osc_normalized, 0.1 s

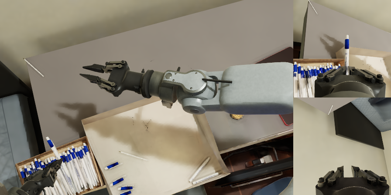R 506 29 342, 56 79 -27, -80 59 9, 22. L 330 184 174, 48 -52 -71, -15 -84 52, 9. Camera 152 -24 1248, 25 -8 -96, -32 -95 0

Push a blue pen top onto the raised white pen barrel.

[0.000, 0.000, 0.000, 0.000, 0.000, 0.000, 0.50, -0.033, 0.019, -0.043, 0.072, 0.083, 0.014, 1.00]
